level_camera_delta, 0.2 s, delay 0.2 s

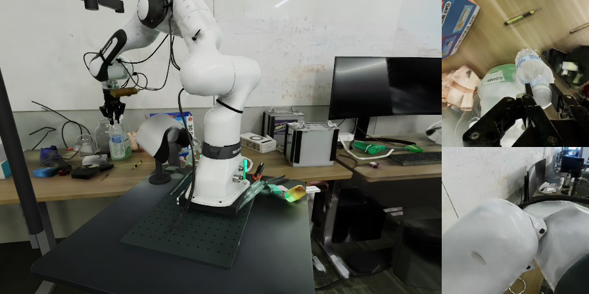R -537 294 1233, -6 100 6, -50 2 -87, 31. Camera 525, 0 33 94, 100 0 0

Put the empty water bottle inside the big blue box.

R546379518497499499469
